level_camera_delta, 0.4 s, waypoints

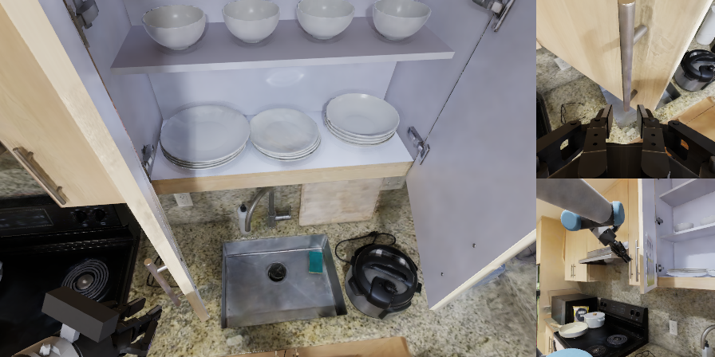R -213 529 157, 26 73 63, 92 0 -38, 28. Camera 1432, 0 75 66, 100 0 0

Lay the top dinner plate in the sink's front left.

R520497469469485508501
